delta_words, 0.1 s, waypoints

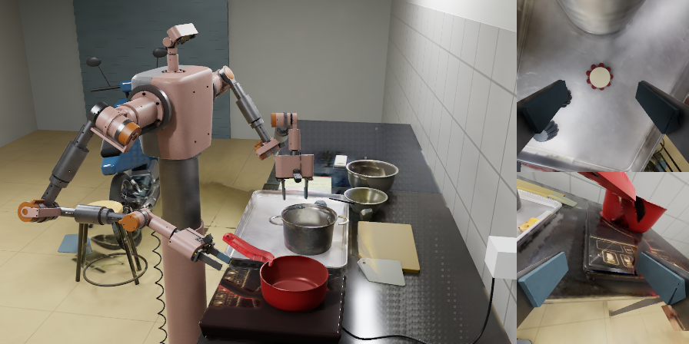R -110 792 1370, 86 36 -35, -25 -29 -92, 78. L 140 760 1813, 2 97 -25, -98 -3 -19, 78. Camera 874, 0 34 94, 100 0 0

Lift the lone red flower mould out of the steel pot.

R close 1 L left 22 up 7 near 23 tipnear 7 ccw 5 tipleft 15 open 1
